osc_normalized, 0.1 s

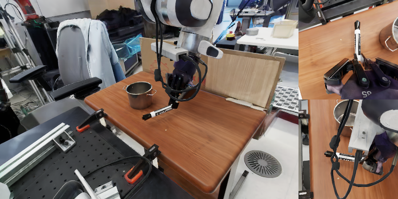R 520 -47 41, -38 10 -92, 29 96 -1, 15. Camera 171 -356 360, 53 66 -53, 73 -68 -11

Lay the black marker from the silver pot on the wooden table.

[0.001, 0.000, -0.019, 0.000, 0.000, 0.000, 1.00]
